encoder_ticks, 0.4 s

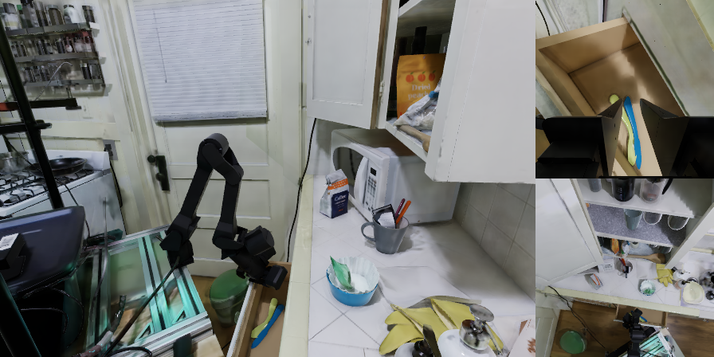R joints -35 118 14 46 -11 -52, 238 -129 -99, 53 -15 -83, 25 -91 32, 25. Camera -73 -691 510, 45 82 -36, 87 -50 -4
1649,3388,2209,2569,1927,1452,25

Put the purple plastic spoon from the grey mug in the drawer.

1716,3235,2245,2335,2003,1510,27
